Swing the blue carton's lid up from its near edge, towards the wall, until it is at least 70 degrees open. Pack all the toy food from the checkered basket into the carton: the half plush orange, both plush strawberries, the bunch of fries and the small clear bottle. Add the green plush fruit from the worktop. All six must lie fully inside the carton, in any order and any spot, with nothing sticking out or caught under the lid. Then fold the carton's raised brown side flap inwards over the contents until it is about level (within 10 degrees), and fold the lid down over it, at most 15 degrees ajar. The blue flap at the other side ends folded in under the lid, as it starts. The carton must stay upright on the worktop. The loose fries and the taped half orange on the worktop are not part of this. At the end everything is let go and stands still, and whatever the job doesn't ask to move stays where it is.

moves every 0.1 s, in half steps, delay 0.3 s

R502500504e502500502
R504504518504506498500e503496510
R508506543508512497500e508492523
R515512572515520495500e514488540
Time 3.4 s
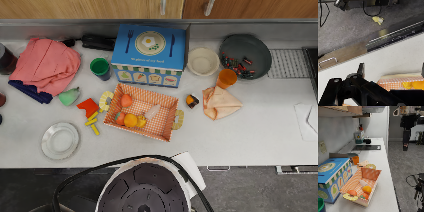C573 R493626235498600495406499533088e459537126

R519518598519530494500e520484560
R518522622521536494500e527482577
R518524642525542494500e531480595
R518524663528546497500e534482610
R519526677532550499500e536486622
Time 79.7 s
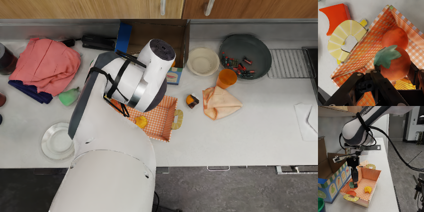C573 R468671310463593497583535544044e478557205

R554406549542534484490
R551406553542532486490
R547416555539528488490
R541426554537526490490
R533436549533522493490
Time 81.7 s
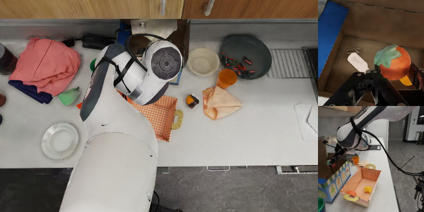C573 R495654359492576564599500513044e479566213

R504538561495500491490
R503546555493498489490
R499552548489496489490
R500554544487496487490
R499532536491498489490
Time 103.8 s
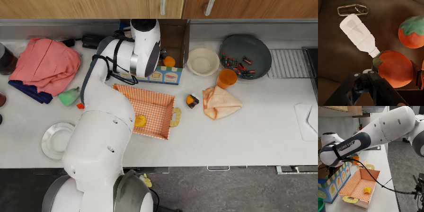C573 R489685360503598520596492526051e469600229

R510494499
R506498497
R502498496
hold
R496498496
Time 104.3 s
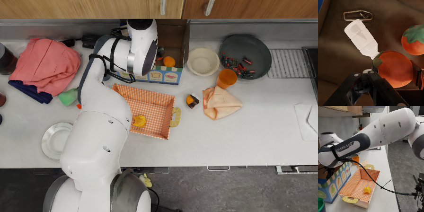C573 R488684362503598522596491528051e468601230

R496498498
R496498498
R496498498
R496498496
R498498496
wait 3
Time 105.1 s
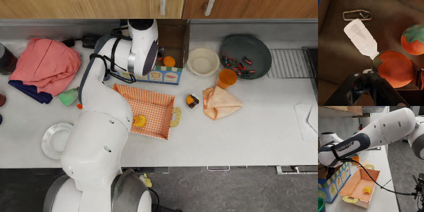C573 R488684362502598522596491528051e468601230

hold
hold
hold
hold
hold
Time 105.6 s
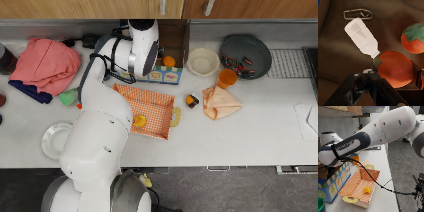C573 R488684361502598522596492528051e468600229

hold
R500500502500500498514
R500500502500500498511
R500500502500500498511
R500500502498500498505
hold
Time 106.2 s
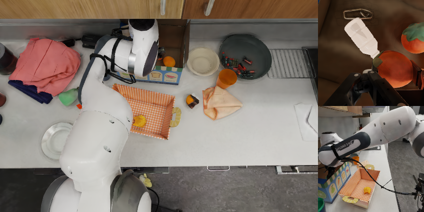C573 R488684361502598522596492528054e468600229

hold
hold
hold
hold
R504504500
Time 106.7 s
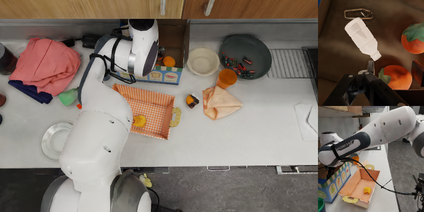C573 R488684361502597522596492528062e468600229

R506506501
R506506503
R506504503
R504484498
R503466494502502500500
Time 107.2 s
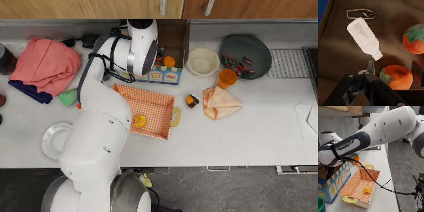C573 R487684361502598521595492529062e468600229

R506442497512506505500
R510422499521510512500
R514410497532514517500
R511408489538516524500
R504408474542512526500
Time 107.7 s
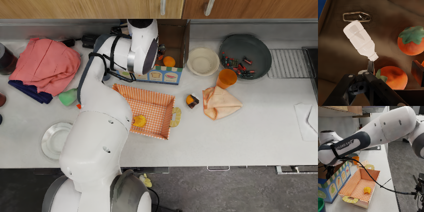C573 R490679364504596526596489527062e468597229

R500408462544508524500
R494402441543496516500e497346423
R489396423542488506500
R481404406529478491500
R474414393520470480500
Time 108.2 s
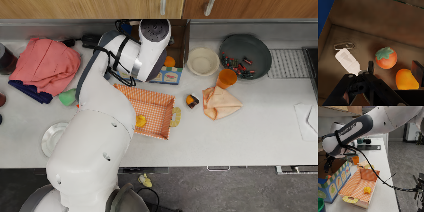C573 R496662368498585553598492517062e468581223

R469434388509464473500
R469448388503462470500
R470468393497462468518
R474482397493460465518
R473496401491460465517
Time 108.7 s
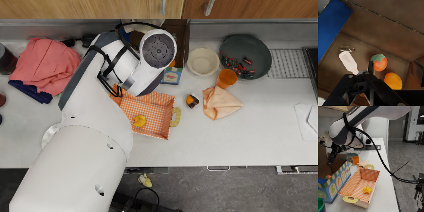C573 R495647360497577564593479530062e469565214

R473504405491458465500
R475508407489458465500
R475510409489458465500
R474510411487456465500
R476510411487456467500
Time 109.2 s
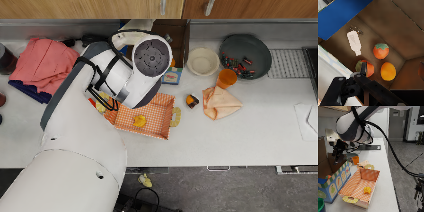C573 R492644349498580560577463552081e468556206

R476512411485454468500
R476512411485454470500
R478514412483454472500
R478514412483452472500
R476514413484452474500
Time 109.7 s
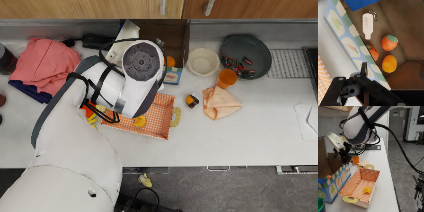C573 R490647341501584554551453572081e467552201

R476514413484450474500
R474514415484450476500
R474514415484450476500
R474514417484450478500
R474514417484448478500
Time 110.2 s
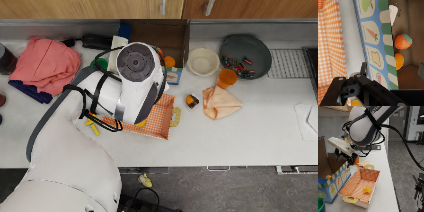C573 R489651332502589545517455588081e468549198

R472516417484448480500
R472514419484446482500
R470514419483446484500
R469514421483446484500
R471514421483446486500
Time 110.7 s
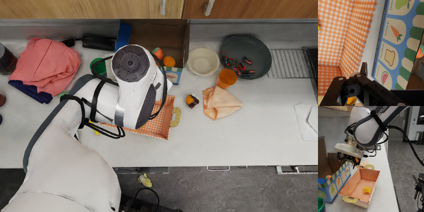C573 R488654325504593537488463592081e468548196

R473514421483446488500
R475514423483444488500
R477514423485444489500
R478508434489458493500
R476506435490462495500
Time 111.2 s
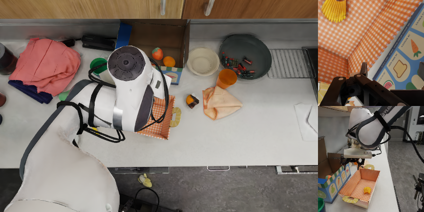C573 R486658318504596528456476587081e468547195

R476506437490462497500
R476504437490462497500
R477502444492472497500
R479500446494474497500
R477502446494472499500
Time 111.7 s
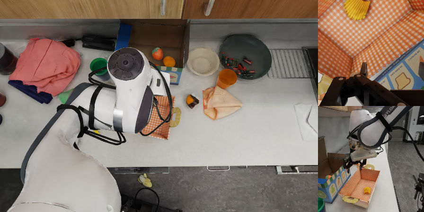C573 R485661313503598522436485575081e469546194

R477502444492470499500
R478504442492468499500
R479500446494474499500
R481496452496482500500
R480494456498488502500
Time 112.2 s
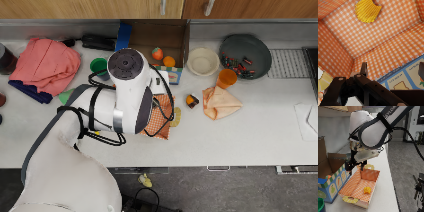C573 R484663310503598518425490566081e469546194

R480494458498490502500
R480494458498492502500
R480494458498492502500
R484494460498494502500
R489498465
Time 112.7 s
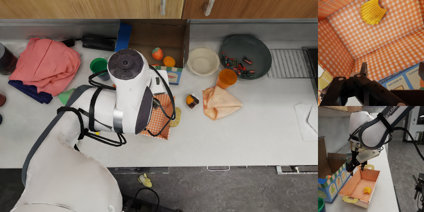C573 R484664309503599517421492561081e469546193

R495504471
R500508484
R501510494
R502508504
R501506508
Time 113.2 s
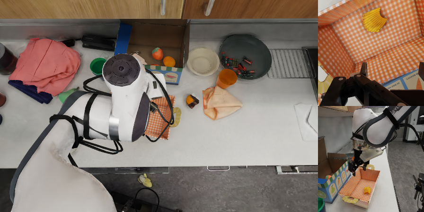C573 R482662303502599516419492559081e469544189

R501504510
R501504510
R501504510
R501504510
R501504510
R501504510
R501504510
R501502508
R501502506
R500500504
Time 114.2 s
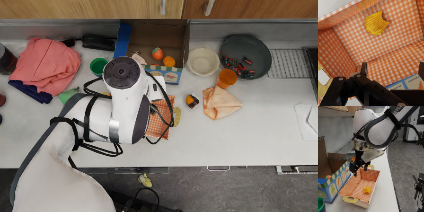C573 R482663303502599516419492559081e469543189

hold
hold
R497504488496484500500
R496512478492470497500
R493518467488456495500
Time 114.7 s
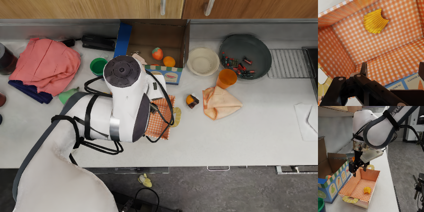C573 R482663304502599516419492559081e469544190

R492522457484452494500
R492522453482450496500
R492520453482452498500
R496514459486462499500
R497512464488468499500
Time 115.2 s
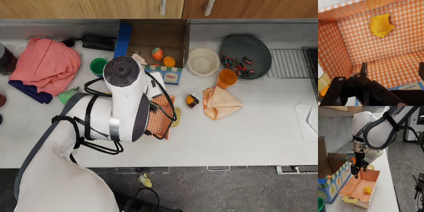C573 R481665302502599512409496541081e470544191

R497512468490470499500
R495512465490470501500
R495512465490472501500
R495512465490474501500
R495510465490474501500
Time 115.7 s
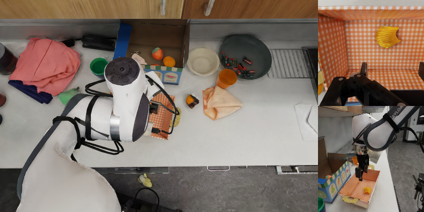C573 R481668298501600506402500520081e470545191

R495508469492482499500
R497504474492488499500
R496502476494494499500
R496502478494494501500
R498500480496496502500
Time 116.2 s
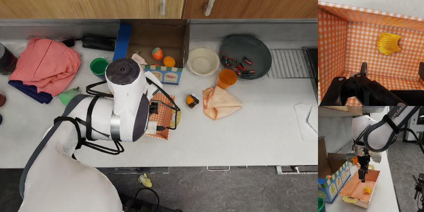C573 R480670295501600503400500506081e470545192

R498500480
R498500482
R497498486
R497496490
R499494492
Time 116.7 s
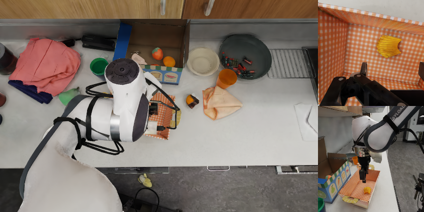C573 R480670294501600501400501504081e470545192

R499492494
R498492496
R498492496
R498496498
hold
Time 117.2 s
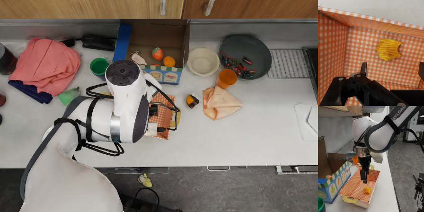C573 R480671293500600500400500503081e471545191

hold
hold
hold
hold
hold
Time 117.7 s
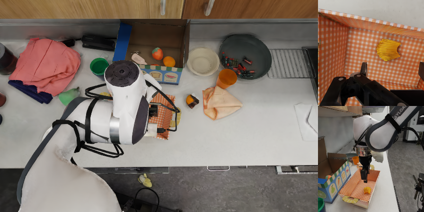C573 R480670292500600500400500503081e470544191

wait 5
R494530503
R487560505498500502500
R487564507
R489584509
R495590512
R497586512
R499578512
R499566510
R499554512
